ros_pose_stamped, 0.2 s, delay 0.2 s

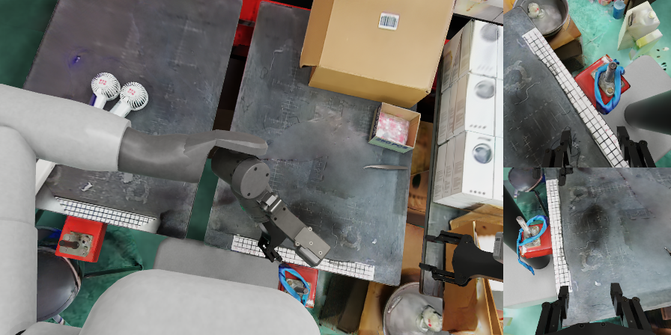R 228 -377 162, 12 76 -64, 99 -16 0, 47. L 200 -119 100, -32 -48 -81, -83 55 0, 51. Camera 133 10 867, 27 -4 -96, 17 -98 9
right_pose: {position: {x: 0.2279, y: -0.3767, z: 0.1617}, orientation: {x: -0.689, y: -0.588, z: -0.321, w: 0.278}}
right_gripper: {position: 0.0471}
left_pose: {position: {x: 0.1998, y: -0.1185, z: 0.1005}, orientation: {x: 0.452, y: -0.839, z: 0.143, w: 0.269}}
left_gripper: {position: 0.0506}

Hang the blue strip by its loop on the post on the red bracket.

right_pose: {position: {x: 0.2279, y: -0.3769, z: 0.1617}, orientation: {x: -0.689, y: -0.588, z: -0.321, w: 0.278}}
right_gripper: {position: 0.0474}
left_pose: {position: {x: 0.2133, y: -0.1104, z: 0.1205}, orientation: {x: 0.456, y: -0.835, z: 0.150, w: 0.269}}
left_gripper: {position: 0.0535}
